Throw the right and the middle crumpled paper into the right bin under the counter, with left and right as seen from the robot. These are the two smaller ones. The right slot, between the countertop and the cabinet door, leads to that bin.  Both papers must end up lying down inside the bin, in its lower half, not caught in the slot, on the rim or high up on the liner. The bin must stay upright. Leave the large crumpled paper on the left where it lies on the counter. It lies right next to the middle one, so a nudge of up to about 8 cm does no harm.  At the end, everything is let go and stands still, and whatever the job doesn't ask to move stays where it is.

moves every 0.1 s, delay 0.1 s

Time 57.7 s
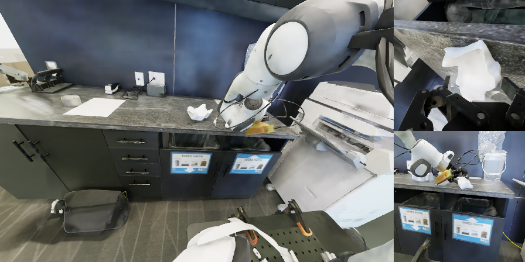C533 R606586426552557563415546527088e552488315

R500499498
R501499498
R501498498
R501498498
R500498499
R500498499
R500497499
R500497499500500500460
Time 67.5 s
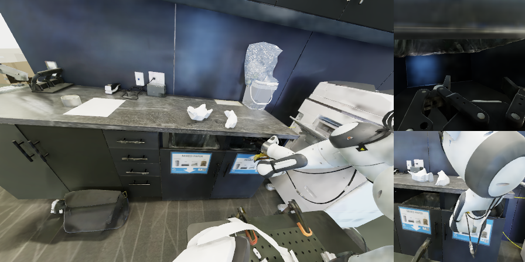C533 R612629445468529590405491469088e638549319

R503498487498500499500
R505497474495499497500
R508494460492499495500
R512490450490499493500
R514485443488498492500
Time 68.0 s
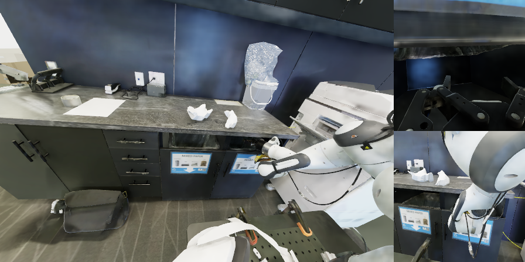C533 R613630440468532589405491469088e640544318

R511486452490498493500
R510484449489498492500
R509484447489499491500e512431486
R508483442487499490500e509428484
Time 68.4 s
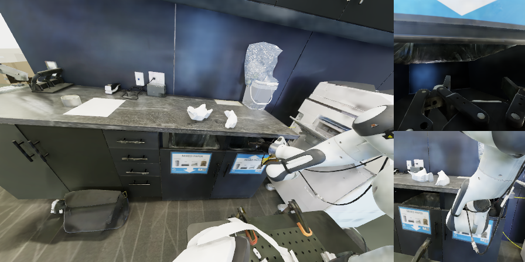C533 R616628429468541585405492469088e645530316

R506485452490499492500
R502484449488500492500
R499482448487501492500
R496480444486501491500
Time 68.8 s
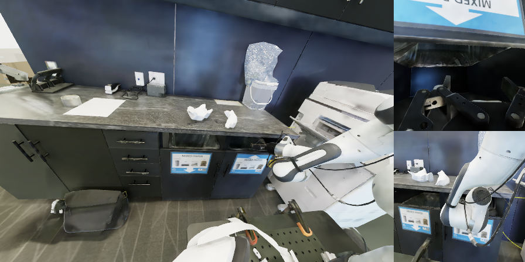C533 R617624418471549582405494470088e647517313

R496482454488500491500
R489473452488502491500
R482464448487505491500
R469452454489508492500
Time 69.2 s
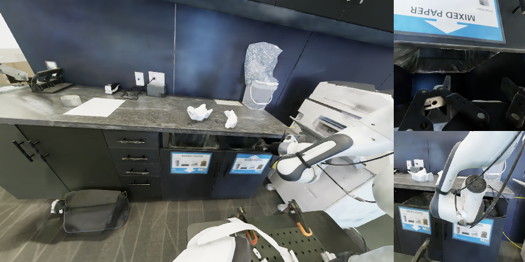C533 R614620407474558577404494472088e642502312

R460440461492509493500
R456433470495510495500e429417484
R455430475497511496500e429423477
R457430478499512497500
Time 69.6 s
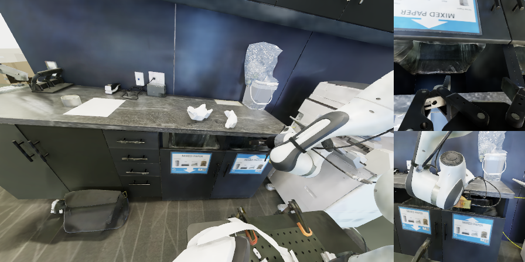C533 R601606401482564574402494481088e626483312

R459432478499513498500
R459434482500513498500
R458435486500513498500
R455441495500514499500
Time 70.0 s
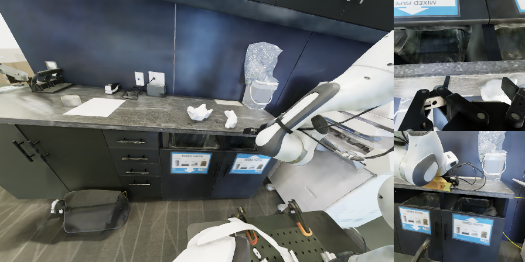C533 R585589399490564576400493493088e607467306

R452446504500514499500
R459458507500512500500
R469470510500508499500
R482481510500505498500
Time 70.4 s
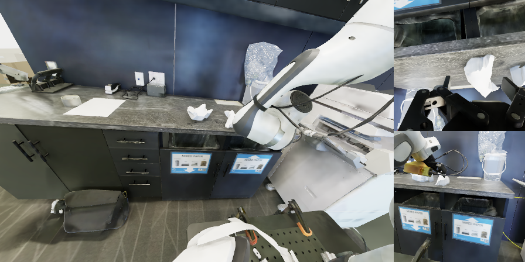C533 R569574400500564577401491507088e589459297

R493489510499504498500
R497493509499503497500
R498495508499502497500
R497497506499501497500
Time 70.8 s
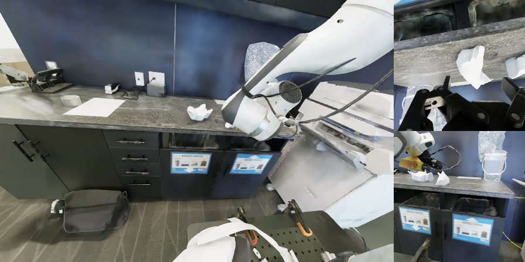C533 R564570403502563578401490511088e585458296

R497498505498501497500
R497499505498502497500
R497499506498502497500
R498500505499501497500
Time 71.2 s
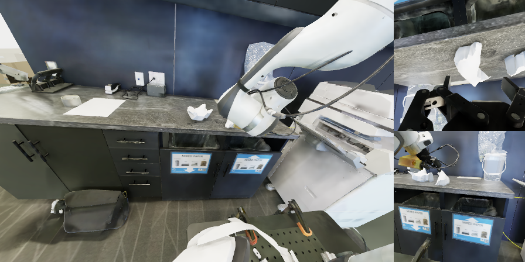C533 R562569404504563577401490513088e583458296

R500502504499500497500
R504504502499500497500
R505504501498500497500
R505503501499500497500
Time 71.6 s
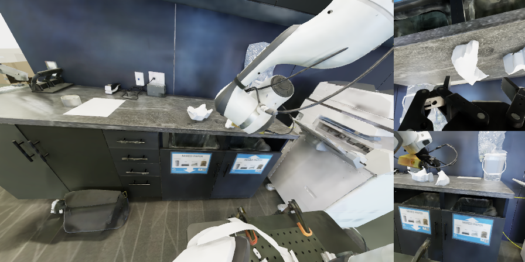C533 R561568405504563577402489514088e582458296

R505503501499500497500
R503502500499499497500
R502502500
hold
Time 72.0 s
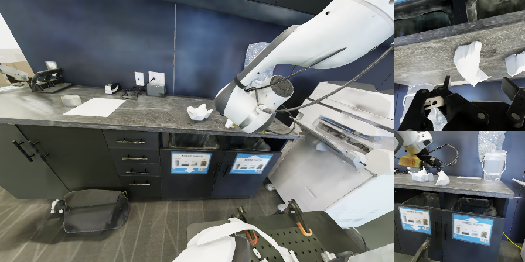C533 R562569405505564577401491514088e582458296

hold
hold
hold
R501507510500499498500
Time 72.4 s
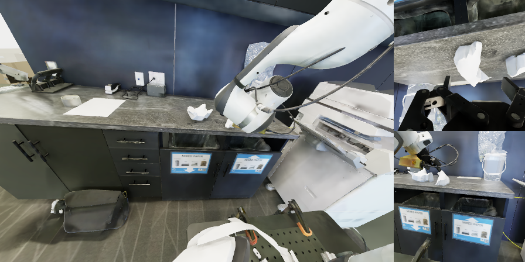C533 R562569405505564577401493513088e582459297

R503514521499497496500
R504523532499496495500
R504529539500496495500
R502526535500496496500
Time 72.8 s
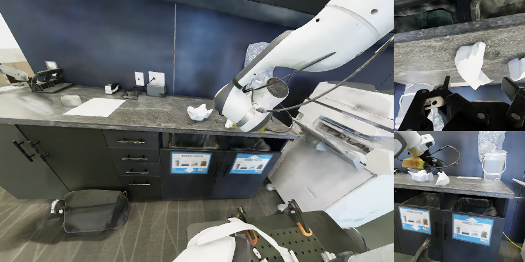C533 R563571408506564576401496511088e582460300

R501526534501497497500
R500522531
R499519529
R498513521
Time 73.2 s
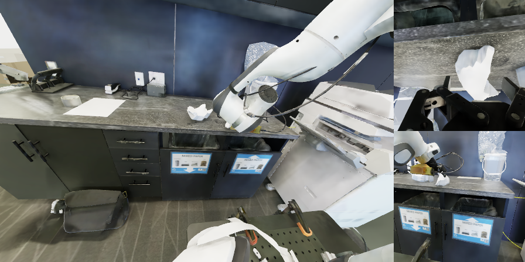C533 R564580418506566575400499509088e583468310

R499510519
R499508517
R499506516
R499506514
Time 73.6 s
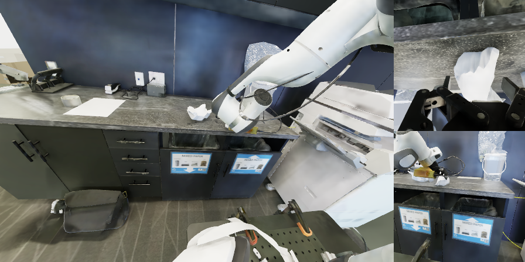C533 R564584423506566575400499509088e584472315

R499506512
R500505511
R500505511
R500505511
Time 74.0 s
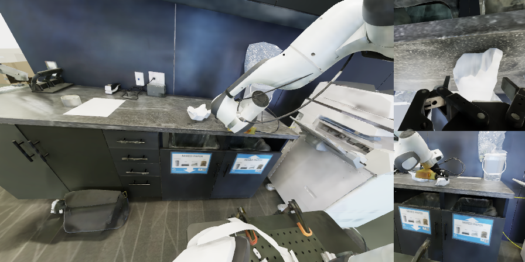C533 R564586425506566575400499509088e583475317

R500503509e496506505
R499501507e496504503
R498500504
R497499503
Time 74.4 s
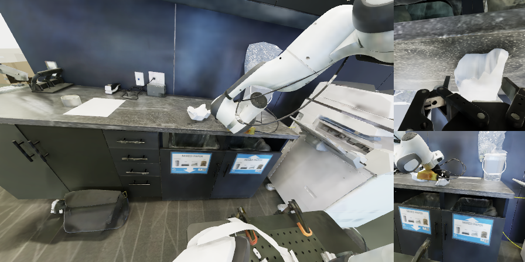C533 R565587428507565576400501508088e583477318

R498498502
R498499502
hold
hold
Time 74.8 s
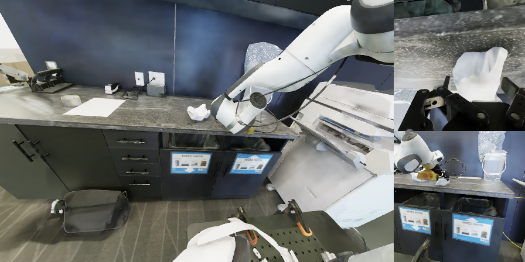C533 R564587428506564576400501507088e582477318

hold
hold
R501499498
R502498498
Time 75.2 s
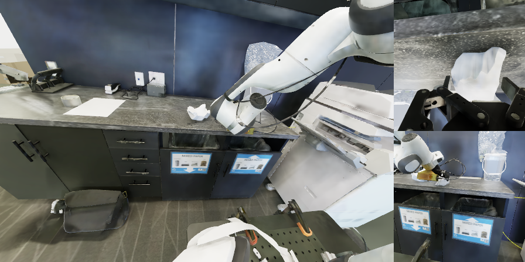C533 R564587429505564576400499508088e582477319

R501499498
R501500498
R501500498
R501500498
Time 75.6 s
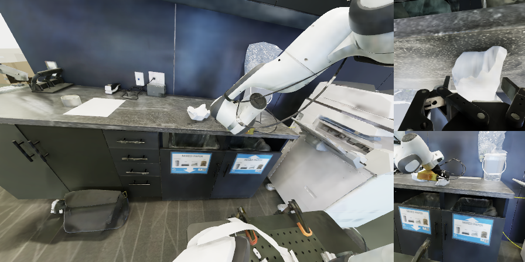C533 R564587429506564577400499508088e582477319

hold
hold
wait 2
R500499500500500501464
R500499500500500501464
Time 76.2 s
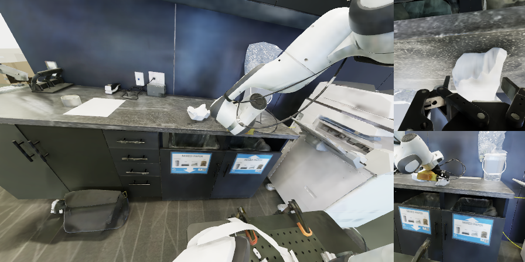C533 R564587428506564577400500508087e582477319

R500499500500500500466
R500499499500500500476
R499498499500500500485
R499498499499500500488
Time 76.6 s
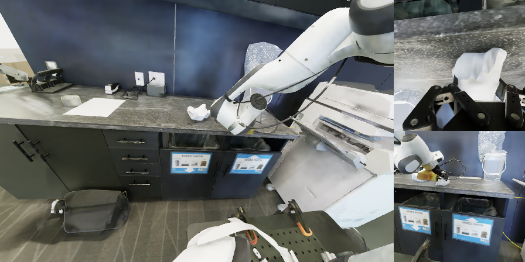C533 R565587428506564577400499508063e583477319

R499492498499500500488
R500486497499500500488
R500475492
R501466486
R500472486
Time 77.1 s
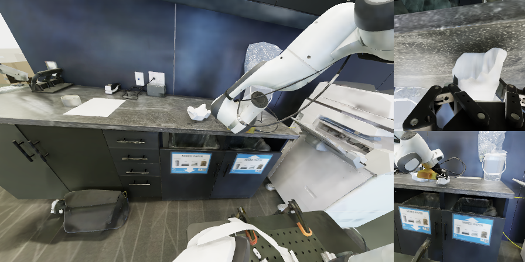C533 R565584428506563578400499509063e582475317

R499481488
R499491490497498500490
R499499493497498499490
R499501496
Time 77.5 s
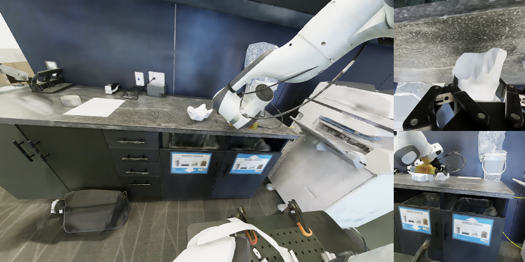C533 R565577426506563577400499509063e582470312

hold
hold
R498499502
R498499502
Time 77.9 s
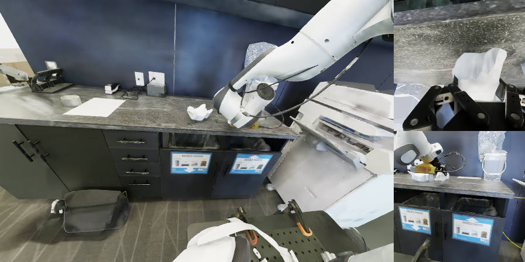C533 R565578425506564576400500508063e582469311

R499499502
R499499502
R499499502
R499499502
R500500502
R500500502
R501500502
R501500502
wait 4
R508500491500499501490
R516499481499497502490
R524498469499495502490
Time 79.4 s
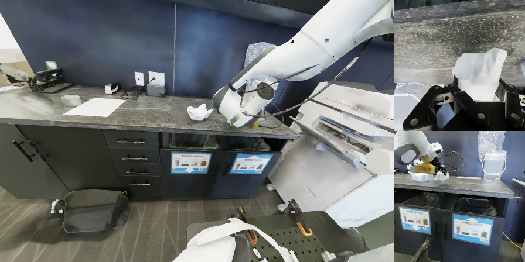C533 R565577425505564577400499507063e583469311

R530496458498494503490
R531494450497493504490
R529493446497493504490
R527493443497493504490
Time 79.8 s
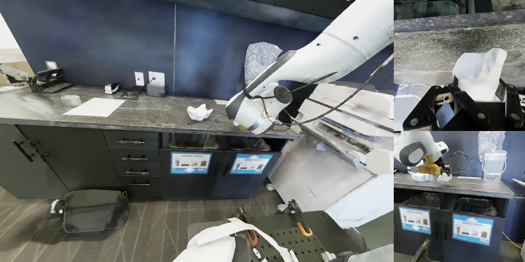C533 R574577418500564577400498502063e592465306

R526494442496493504490
R526498444496492504490
R528501446496493504490
R529504448496493503490
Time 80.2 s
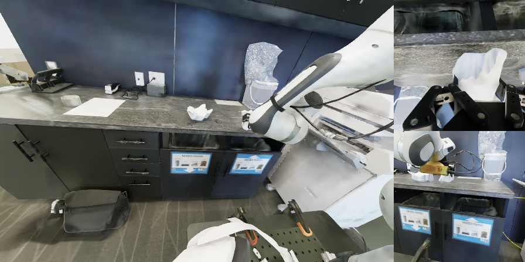C533 R584576406492565575400495494063e601459297

R528513454496494503490
R527519461496494504490
R524523468497495504490
R521530479498495505490
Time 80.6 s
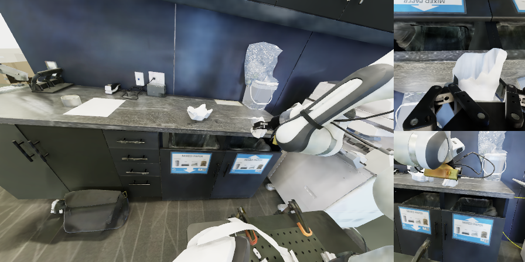C533 R594579396488567573401494489063e608458291

R518537488499496505490
R515540495500496505490
R515542502501495505490
R515542506502495505490
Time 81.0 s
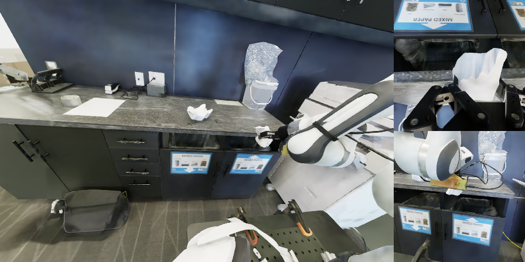C533 R603591389485571569401492487063e619463293

R517542509503495505490
R517543509504496504490
R517543510504496504490e544551520
R516543510504496504490
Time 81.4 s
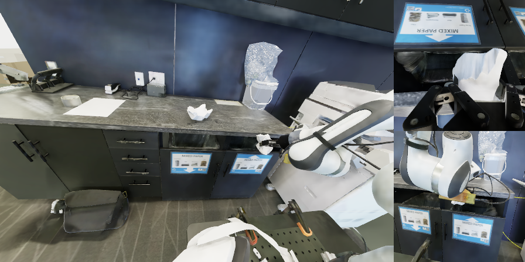C533 R610602389482572567402490484063e630472298

R516542513505496504490
R516541516506496504490
R515538517506496504490
R513532528509497505490
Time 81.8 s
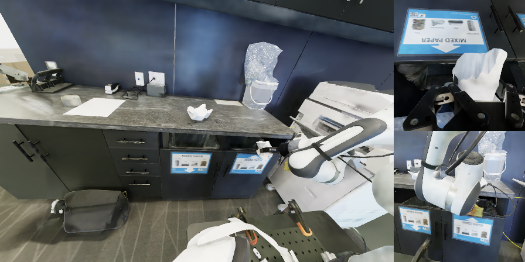C533 R616615391479572567402489482063e640484302

R510526537511497506490
R506519539511498505490
R498514545515498507490
R490510549518499508490
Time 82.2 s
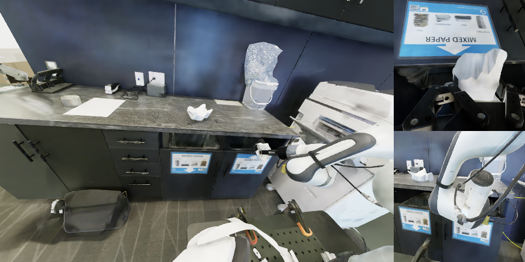C533 R622624399476566571403488479062e649500304

R488505541516499508490
R487501542519500509490
R487497544522500509490
R487494549524500510490
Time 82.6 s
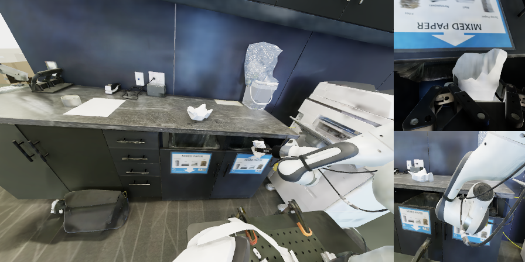C533 R620627411472556578404486476062e652515306

R488495552525501511490
R491496540520502510490
R492498541517502509490
R492498540514502508490
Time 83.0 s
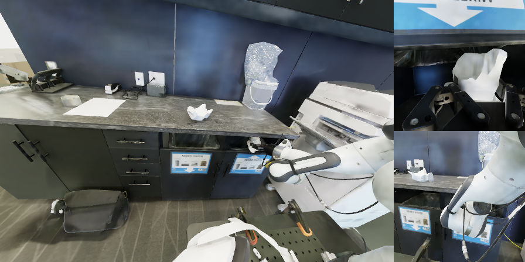C533 R617627424469539586405486472062e653533307

R491496541512501508490
R493497531509501506490
R492501527505501505490
R492504523503500504490e480518515
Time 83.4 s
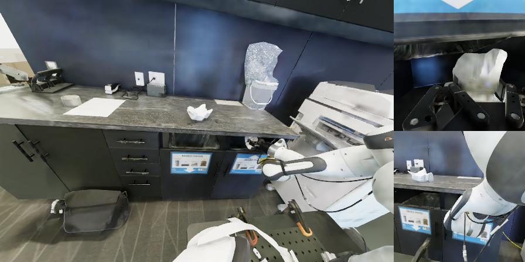C533 R615626434469530590405485472062e650544309

R491504521501500503490e480513516
R491503518
R492503515
R494505511
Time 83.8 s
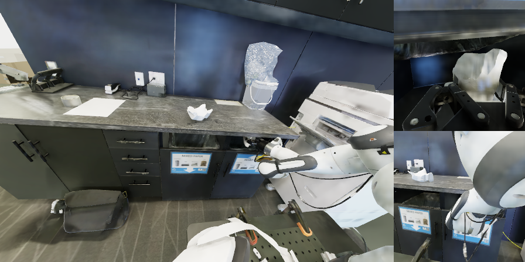C533 R614627440469529591405485472062e646548312

R495506508499499503490e486507511
R494506507499499503490e485506511
R493505506499498503490
R493502505500498502526
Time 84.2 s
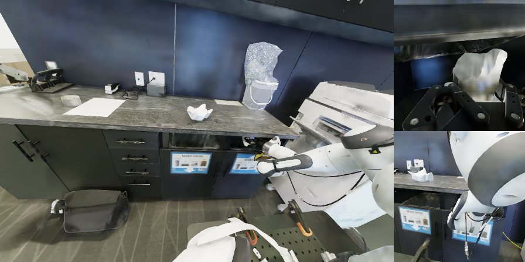C533 R614629444470530591405485473062e643549315

R493501502501498502526
R494502499501498503525
R494503497500499503517e492503506
R494504496500499503508e493502505
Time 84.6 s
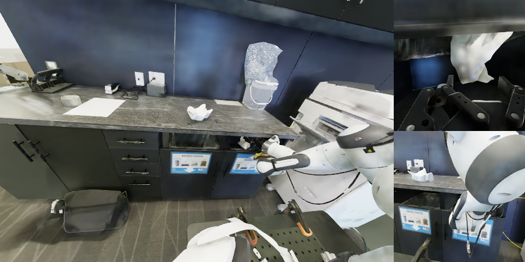C533 R614628446470530591405485473084e641549316

R494502496500499503500
R495499498501499503500
R497497499
R498498499
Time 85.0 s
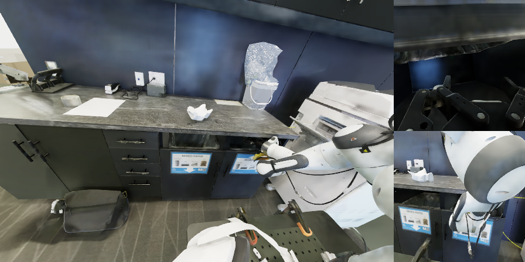C533 R613630445469530590405483472088e639550317

hold
hold
hold
hold
